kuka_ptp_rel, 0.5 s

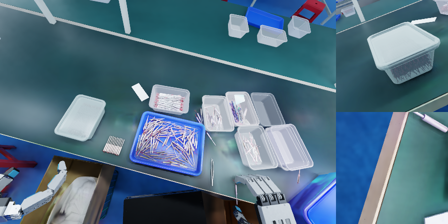R joints 70 -72 25 91 -113 -73 -67, 224 -288 14, 15 5 -99, -83 55 -10, 75, tips -101 -53 143, -122 -144 145, -94 -160 142, -67 -177 139. L joints -94 -52 -122 92 -102 -129 -27, 391 472 107, 94 -1 -35, -1 -100 1, 107, tips -104 45 145, -136 173 142, -106 187 141, -75 199 139. Camera 348 62 631, 41 -12 -90, -9 -99 10

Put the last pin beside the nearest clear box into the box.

R: PTP_REL {A1 0.22, A2 -0.09, A3 -0.10, A4 -0.97, A5 -0.05, A6 -0.33, A7 0.75}
R: GRIP(78.6)
L: GRIP(108.8)
